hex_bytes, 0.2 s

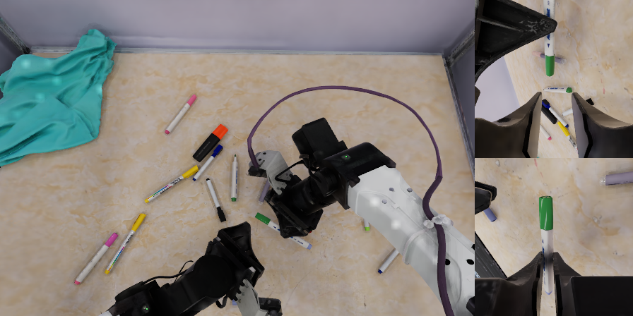R 90 666 108, -51 85 -15, 47 42 77, 12. L 9 646 88, 67 57 47, -27 78 -56, 32. Camera 747, 0 93 36, 100 1 0

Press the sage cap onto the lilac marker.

79A8C073D748861891FFF85684B7BA74C7CB75FA05
